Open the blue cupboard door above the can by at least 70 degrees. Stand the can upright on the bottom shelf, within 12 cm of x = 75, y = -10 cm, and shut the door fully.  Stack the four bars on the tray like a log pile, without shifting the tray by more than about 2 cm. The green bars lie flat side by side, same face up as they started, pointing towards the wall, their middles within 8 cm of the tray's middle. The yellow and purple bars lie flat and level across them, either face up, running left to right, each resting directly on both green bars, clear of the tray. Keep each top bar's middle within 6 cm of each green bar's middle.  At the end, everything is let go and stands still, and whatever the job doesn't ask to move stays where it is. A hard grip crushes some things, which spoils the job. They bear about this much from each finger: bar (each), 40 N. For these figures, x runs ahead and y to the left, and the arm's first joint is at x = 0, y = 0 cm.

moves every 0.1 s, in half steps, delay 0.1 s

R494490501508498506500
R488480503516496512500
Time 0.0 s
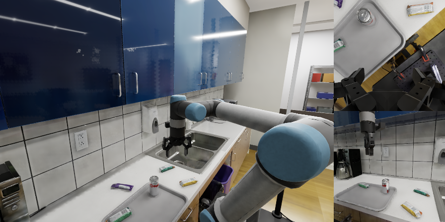C513 R512603444499600498597501523085

R479464505530494519500
R474454506538492525500
R468446507545490530500
R466442505550488533500
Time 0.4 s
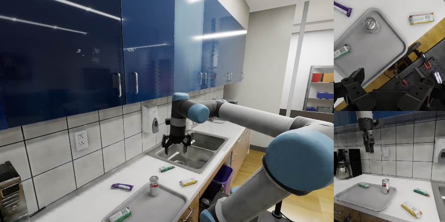C513 R510599445492599509597505526085

R464440506551488535500
R464438506553488536500
R464436506552488537500
R464436506552488537500
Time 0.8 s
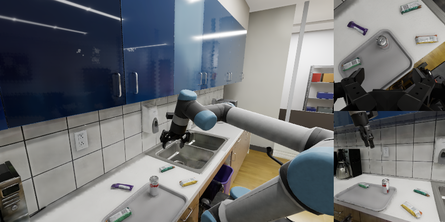C513 R506591447477593529594513532085

R464436506552488537500
R462436505553488536500
R463436503553488536500
R463436503553488536500
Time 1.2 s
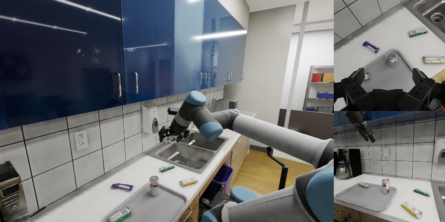C513 R501583448462579547590519540085

R465436504553488536500
R465436504553488536500
R465436504553488536500
R466436503551488535500
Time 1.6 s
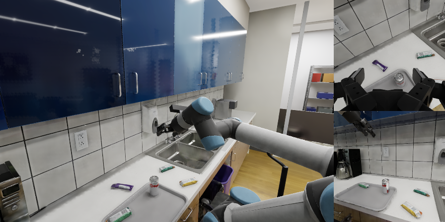C513 R497574449449560561584522549085

R464436501551488535500
R464438501551488535500
R464438501553488536500
R464440501553488536500
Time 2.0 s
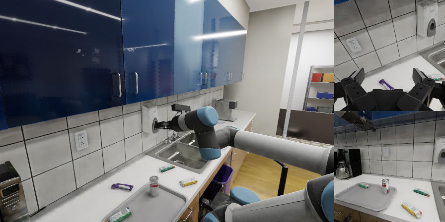C513 R492565450438537569578523558085

R464440501553488536500
R464440501553488533500
R466440503553488533500
R466440503553488533500
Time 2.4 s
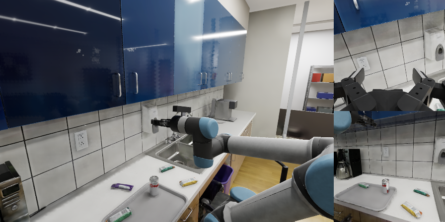C513 R488557450431510572572520566085

R466440503551488535500
R466440503553488536500
R466440503553488536500
R466440503553488536500
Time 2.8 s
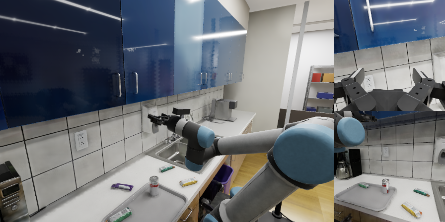C513 R484548451428484567566515574085

R466438503553488536500
R468438504553488536500
R470442503548490532500
R473448503543490529500
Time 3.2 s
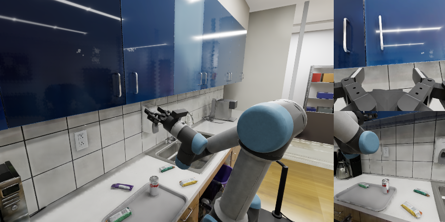C513 R480540451429459557560507579085

R482466502532494521500
R487480501521496512500
R493492503511498505500
R496498502
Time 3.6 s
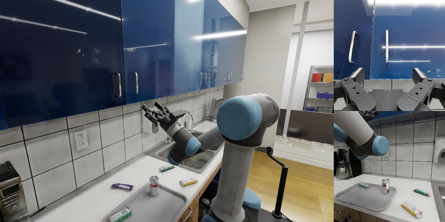C513 R477535451432444548557501582085

hold
hold
hold
hold
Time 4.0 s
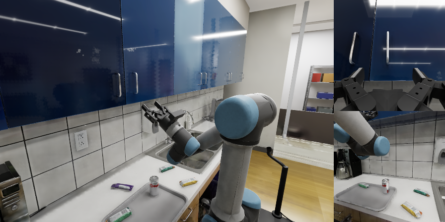C513 R477534451433443547557500582085

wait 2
R482470512508500513460
R464440523515500523460
R448410531524500535460
R436392538528500543490
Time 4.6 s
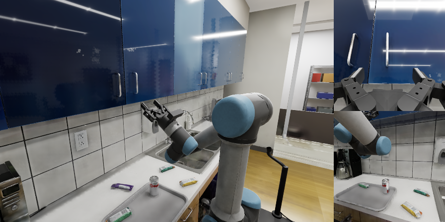C513 R475532453435439545557500582080

R430384539531500547463
R428380539532500548478
R441402531523500536490
R454426523517500524491
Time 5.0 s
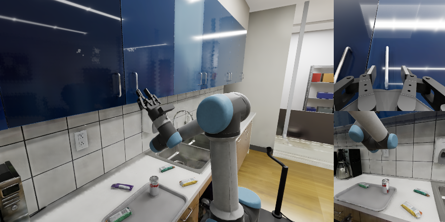C513 R467518458447423537558500582043

R469452515509498514490
R480470508504498508492
R488482503502498504487
R492490501500500503488
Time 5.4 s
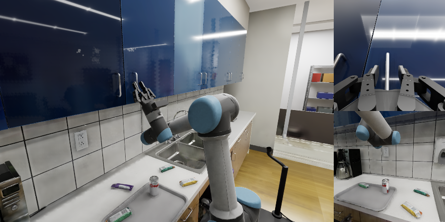C513 R463511461454417532557500582034

R496494499500500500484
R496496499500500500486
R498498499500500500485
R498498499500498500488
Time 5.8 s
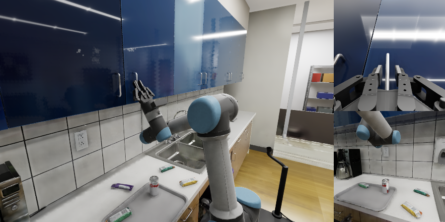C513 R462510461454417532558500582022

R498498499500498500480
R498498499500498500483
R498500499500500500487
R498500499500500500488
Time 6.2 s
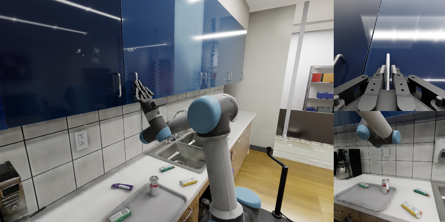C513 R462510461454417532557500582009

R501504496499500502493
R501502496499500502493
R501502496500500500493
R500502497
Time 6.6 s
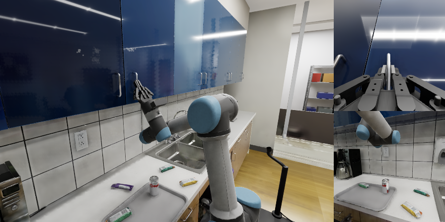C513 R462510460454417532557500582007

R500502497
R500502497
R500502497
R500502497
R500502497
R500502497
R500502497
R500502497
R500502497
R500502497
R500502497
R509502491500498500493
R517502487500494500493
R527502483500490500493
R535504479500488500493
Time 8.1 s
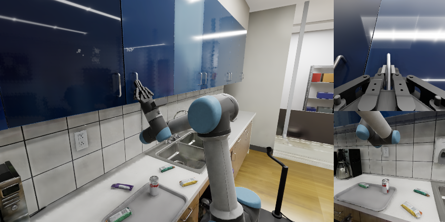C513 R463510460454417532556500583007

R540504475501486498493
R543504474501486498493
R545504476501486498493
R545504476500484500493
